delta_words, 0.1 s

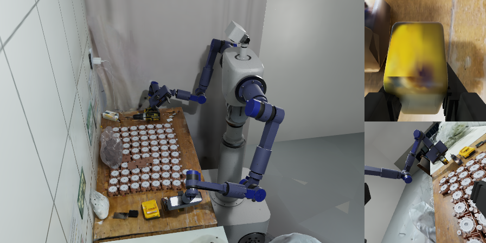R -114 1035 1672, 26 4 -97, -73 66 -17, 80. L -8 1245 1084, -18 85 50, 96 4 28, 23. Camera 1291, 0 56 83, 100 0 0

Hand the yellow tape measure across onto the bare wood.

R right 1 down 3 near 1 tipaway 0 open 1 L down 3 tipaway 0 close 23
